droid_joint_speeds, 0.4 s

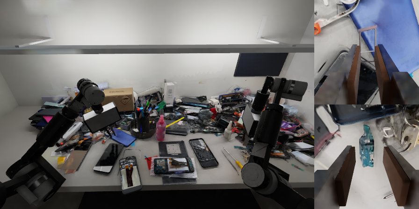R joints 161 -103 -58 -74 -47 130 72, 649 -419 51, 0 0 -100, -96 29 0, 24. L joints -144 -96 129 -86 -31 115 -80, 697 218 56, 19 -14 -97, 46 -86 22, 12. Torso joints 474. Base. Camera 127 1 557, 86 -1 -50, -1 -100 0

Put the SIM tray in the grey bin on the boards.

[0.00, 0.00, 0.00, 0.00, 0.00, 0.00, 0.00, 0.68, 0.09, -0.19, -0.24, -0.03, 0.41, -0.18, 0.92, 1.00, 0.000, 0.000, 0.000, 0.000]
